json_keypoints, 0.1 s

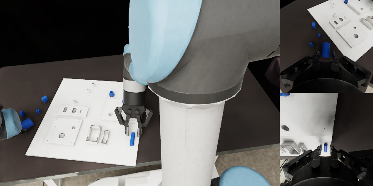R 312 -40 32, -48 13 -87, -26 -97 0, 31. L 397 378 33, 31 -39 -87, -76 -64 1, 44. Camera -127 -14 708, 67 -8 -74, -15 -99 -2
{"right": {"points": [370.0, -55.6, 135.9, 318.7, -15.5, 32.0, 305.5, -64.5, 32.0]}, "left": {"points": [359.4, 424.4, 136.5, 372.4, 357.1, 32.9, 421.7, 398.7, 32.2]}}

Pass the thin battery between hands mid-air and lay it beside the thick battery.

{"right": {"points": [369.2, -54.4, 134.7, 317.2, -16.8, 30.8, 305.3, -60.6, 30.8]}, "left": {"points": [348.2, 439.3, 170.5, 361.5, 372.0, 66.8, 410.9, 413.7, 66.3]}}
